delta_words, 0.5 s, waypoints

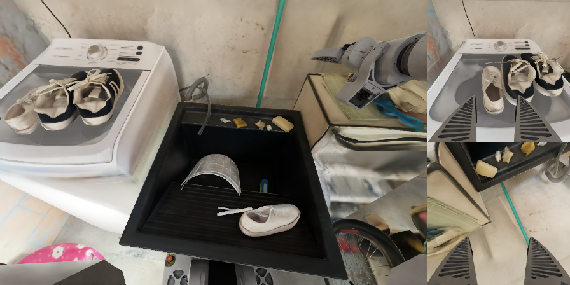R 343 249 487, 8 49 87, -88 -37 30, 119. L -602 289 331, 11 53 84, 99 0 -13, 80. Base. Head 0 51. Camera 546, 0 77 64, 100 1 0

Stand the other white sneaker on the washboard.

R right 0 L left 11 down 6 near 5 tipnear 2 ccw 2 open 2 B500500500 E500500
